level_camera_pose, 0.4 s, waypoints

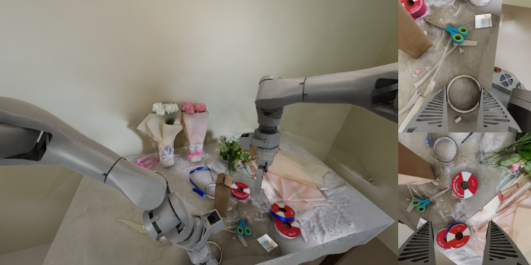R 257 523 468, 9 99 -6, 53 1 85, 119. L 33 649 258, 31 94 15, 43 0 -90, 75. Base. Camera 667, 0 52 85, 100 1 0
R564631367509599494553501585119 L508662315531594515543500410075 B500500500

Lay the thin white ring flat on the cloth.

L508660314531594515543500410069
